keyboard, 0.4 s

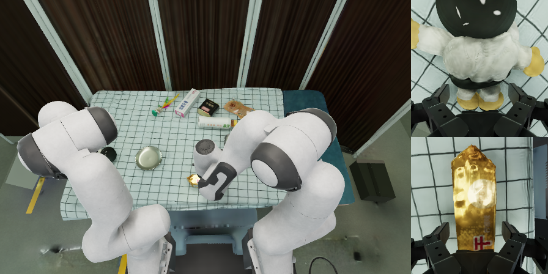R -7 1087 427, 0 100 0, -13 0 -99, 75. L -567 1091 510, 0 100 0, 56 0 -83, 85. Camera 1123, 0 85 52, 100 1 0

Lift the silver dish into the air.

R> r19 w1 e1 x1 L> d1 r14 s1
